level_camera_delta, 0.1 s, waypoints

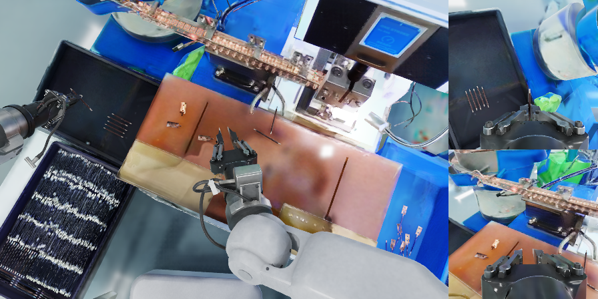R 1 672 232, -18 55 82, 98 4 19, 17. L -351 727 337, 26 74 63, 60 -63 49, 4. Camera 771, 0 96 27, 100 0 0

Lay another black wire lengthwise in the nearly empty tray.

R521505505496507500501 L489542499491494502496
